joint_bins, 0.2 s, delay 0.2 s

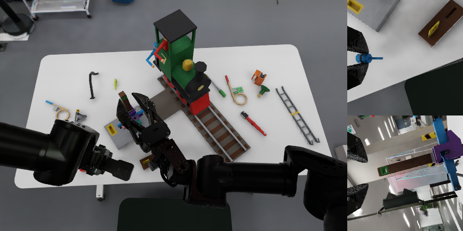R joints -52 -31 94 -112 128 22 49, 457 129 283, 82 57 5, -56 79 25, 39. L joints -121 38 -153 -135 46 47 -11, 314 237 57, 10 5 -99, -93 35 -8, 17. Camera 161 -12 856, 39 1 -92, 0 -100 -1

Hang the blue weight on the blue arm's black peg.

128 129 128 128 128 128 128 109 125 157 123 132 114 109 122 0
